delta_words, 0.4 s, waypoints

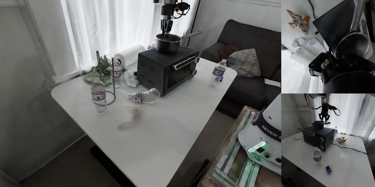R 170 258 896, 4 99 -15, 20 -16 -97, 40. Camera 530, 4 63 77, 100 -7 0

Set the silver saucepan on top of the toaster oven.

R up 25 away 5 tipnear 1 ccw 1 open 1
